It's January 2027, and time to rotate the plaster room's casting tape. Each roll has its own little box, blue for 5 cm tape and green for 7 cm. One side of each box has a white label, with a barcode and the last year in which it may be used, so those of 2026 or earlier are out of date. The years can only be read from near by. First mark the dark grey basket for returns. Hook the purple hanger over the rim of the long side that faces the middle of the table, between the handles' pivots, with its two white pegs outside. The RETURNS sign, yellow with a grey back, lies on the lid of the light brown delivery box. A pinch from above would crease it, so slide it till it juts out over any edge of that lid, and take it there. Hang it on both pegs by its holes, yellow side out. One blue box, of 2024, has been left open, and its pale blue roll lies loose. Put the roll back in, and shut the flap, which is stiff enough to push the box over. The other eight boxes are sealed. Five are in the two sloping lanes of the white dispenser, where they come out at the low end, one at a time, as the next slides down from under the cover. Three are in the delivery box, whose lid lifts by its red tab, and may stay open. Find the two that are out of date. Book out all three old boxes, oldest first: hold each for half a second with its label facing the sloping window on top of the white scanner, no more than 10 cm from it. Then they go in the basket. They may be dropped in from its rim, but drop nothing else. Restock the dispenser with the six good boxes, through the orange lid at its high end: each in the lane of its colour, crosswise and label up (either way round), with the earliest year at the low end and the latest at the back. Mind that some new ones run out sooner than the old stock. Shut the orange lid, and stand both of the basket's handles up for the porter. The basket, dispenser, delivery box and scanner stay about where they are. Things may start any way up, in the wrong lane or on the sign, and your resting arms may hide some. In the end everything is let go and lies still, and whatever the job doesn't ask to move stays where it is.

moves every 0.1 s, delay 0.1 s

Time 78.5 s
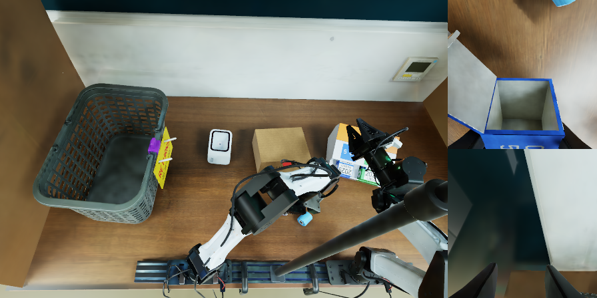C558 R603654369461482590477597509038 L560722329475597502494500400042

hold
hold
L500500502498500492500
L500499506497499485500
L496498506495500480500
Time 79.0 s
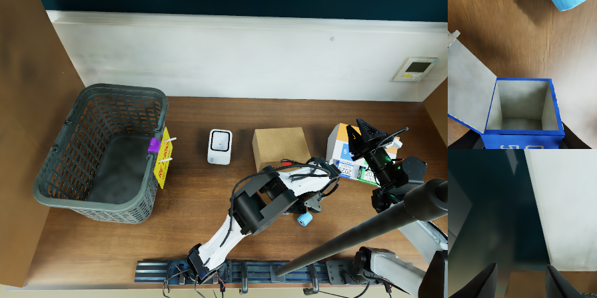C558 R603654369461482590477597509038 L561721330479598503494502400042

L494500502493501478500
L495503496492503478500
L497505493491504478500
L498505491491505477500
